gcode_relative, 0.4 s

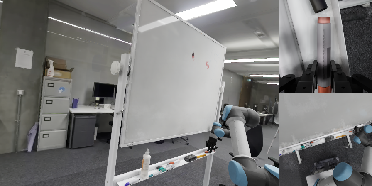R 583 -520 10, 12 -3 -99, -98 18 -12, 16. Camera -117 1057 576, 78 -62 -5, -61 -78 14

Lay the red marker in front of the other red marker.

G91 G1 X-6.1 Y14.1 Z31.8 A-0.2 B-0.2 C0.4 S0.0
